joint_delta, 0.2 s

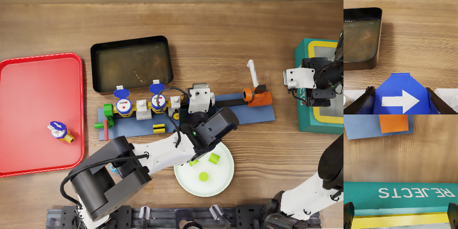R joints -21 105 85 -61 -7 -111, 363 -361 126, 18 7 -98, 98 3 19, 90. L joints -57 108 59 -1 -52 -42, 341 -32 104, 87 10 -48, 11 -99 0, 44. Camera 24 35 906, 31 0 -95, -1 -100 0

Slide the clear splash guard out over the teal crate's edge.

R508616672412561535501 L500500500500500500488
